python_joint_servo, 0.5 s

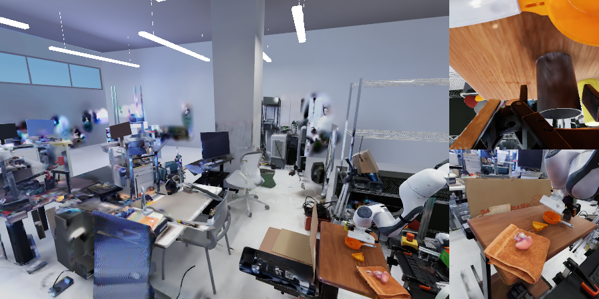R joints 41 43 -42 -121 -27 146 122, 549 -134 44, -4 -67 -75, 100 -5 0, 62. Camera 747 1379 888, 46 -86 -22, -88 -47 0
arm.servo_j([0.709, 0.748, -0.738, -2.120, -0.478, 2.548, 2.133])
arm.gripper.move(0.062)

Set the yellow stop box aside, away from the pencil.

arm.servo_j([0.746, 0.502, -0.785, -2.259, -0.488, 2.559, 1.999])
